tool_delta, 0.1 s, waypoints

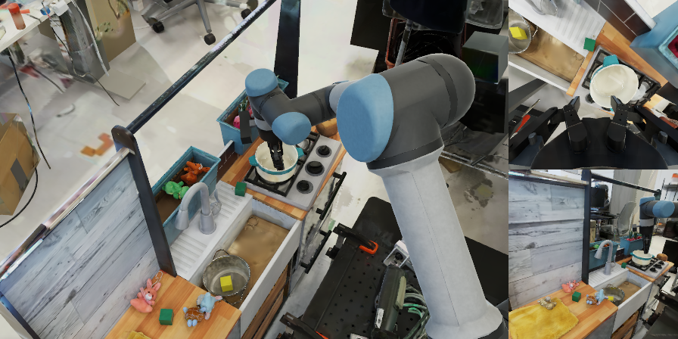R 69 1011 915, 19 98 8, -6 -7 100, 62. Camera 1269, 0 76 65, 100 0 0

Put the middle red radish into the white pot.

R451579447500542545499
